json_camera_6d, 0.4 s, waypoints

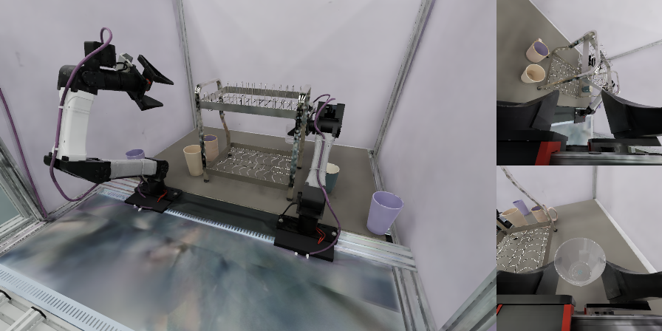R 232 -182 1174, -89 -17 43, 46 -34 82, 80. L -292 -252 773, 55 -20 81, 58 -61 -54, 92. Camera 584, 0 -86 -51
{"right": {"position": [0.232, -0.182, 1.174], "rotation": [-0.009, -0.924, -0.382, 0.459, -0.343, 0.819], "gripper": 0.080}, "left": {"position": [-0.292, -0.252, 0.773], "rotation": [-0.604, -0.765, 0.225, 0.576, -0.614, -0.540], "gripper": 0.092}}

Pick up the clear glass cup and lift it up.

{"right": {"position": [0.252, -0.261, 1.118], "rotation": [0.077, -0.949, -0.304, 0.484, -0.231, 0.844], "gripper": 0.039}, "left": {"position": [-0.287, -0.267, 0.771], "rotation": [-0.534, -0.836, 0.127, 0.605, -0.483, -0.633], "gripper": 0.092}}
